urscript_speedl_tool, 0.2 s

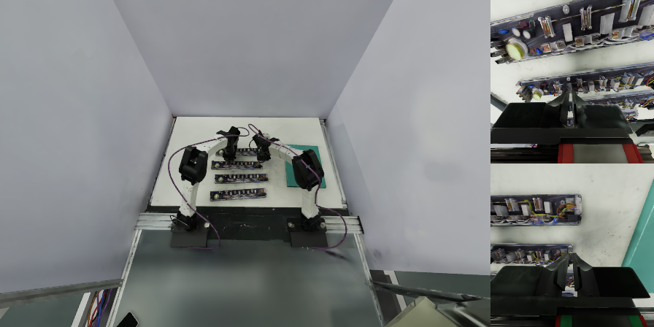R 95 910 565, 0 89 46, 100 2 -2, 6. L -102 921 553, 2 98 19, 99 1 -16, 4. Camera 967, -1 86 50, 100 1 0

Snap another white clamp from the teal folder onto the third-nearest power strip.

speedl(in_tool([-0.013, -0.007, 0.006, -0.01, -0.02, 0.00]), a=5) # right
rq_move(255) # right
speedl(in_tool([0.003, 0.000, -0.003, 0.00, 0.00, 0.00]), a=5) # left
rq_move(242) # left
